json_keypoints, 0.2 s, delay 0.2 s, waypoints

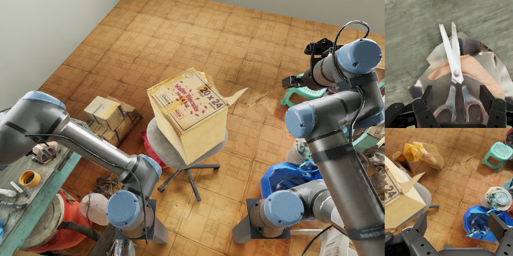R 368 -339 542, 47 1 -88, -1 -100 -1, 87. L 383 882 20, 0 0 -100, 77 -64 0, 70. Camera -162 19 1173, 50 2 -86, 0 -100 -2
{"right": {"points": [311.5, -339.6, 647.7, 368.7, -285.2, 542.6, 367.6, -392.4, 541.2]}, "left": {"points": [383.6, 881.7, 139.5, 417.7, 853.3, 19.3, 348.9, 910.9, 19.7]}}

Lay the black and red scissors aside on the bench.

{"left": {"points": [383.5, 881.6, 133.5, 417.6, 853.4, 13.3, 349.0, 910.9, 13.7]}}
